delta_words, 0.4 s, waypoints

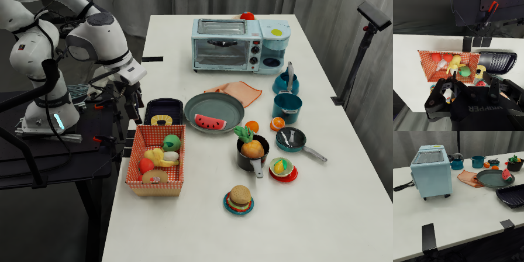R -188 724 846, 19 98 1, -4 0 100, 80. Camera 924, 0 69 73, 100 0 0

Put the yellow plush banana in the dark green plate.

R right 28 down 53 near 55 ccw 1 tipleft 1 close 4
